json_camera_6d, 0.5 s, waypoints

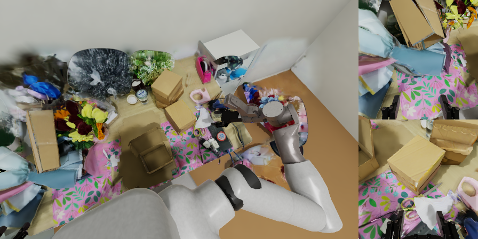R 177 -6 738, -68 6 73, 32 -87 37, 57. L -550 364 501, -10 -50 86, 99 -14 3, 70. Camera 861, 0 -42 -91
{"right": {"position": [0.177, -0.006, 0.738], "rotation": [-0.660, -0.484, -0.575, 0.316, -0.873, 0.372], "gripper": 0.057}, "left": {"position": [-0.550, 0.364, 0.501], "rotation": [-0.105, -0.857, -0.504, 0.990, -0.139, 0.030], "gripper": 0.070}}

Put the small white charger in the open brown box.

{"right": {"position": [0.171, 0.079, 0.788], "rotation": [-0.809, -0.020, -0.587, -0.253, -0.890, 0.379], "gripper": 0.056}, "left": {"position": [-0.550, 0.364, 0.501], "rotation": [-0.105, -0.857, -0.504, 0.990, -0.139, 0.030], "gripper": 0.070}}
